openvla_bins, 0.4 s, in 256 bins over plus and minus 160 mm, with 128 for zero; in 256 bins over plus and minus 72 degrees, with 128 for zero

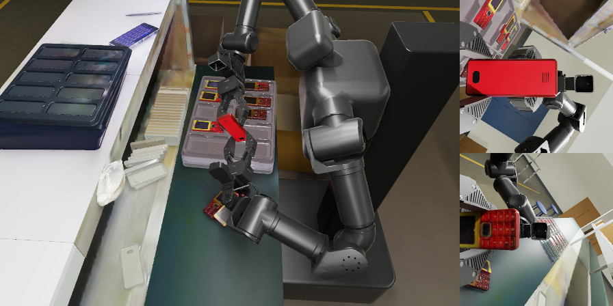R 10 -92 1098, 4 92 -39, -84 25 49, 56. L 37 -52 1123, 7 -79 60, 85 -27 -46, 56. Camera 1032, 0 -65 -76

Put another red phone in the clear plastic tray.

128 128 128 128 128 128 91 128 129 127 128 128 128 199
